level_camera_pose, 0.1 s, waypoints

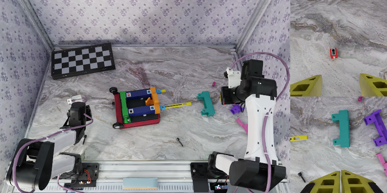R 325 716 413, -6 91 40, 100 4 6, 0. L -324 910 460, -25 59 77, 96 2 29, 41. Camera 953, 0 86 50, 100 0 0
R581679353494591540600504506000 L419728365475559577596502529041

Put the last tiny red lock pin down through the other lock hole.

R582674353498589546600500503000 L416725368469551580593500536042
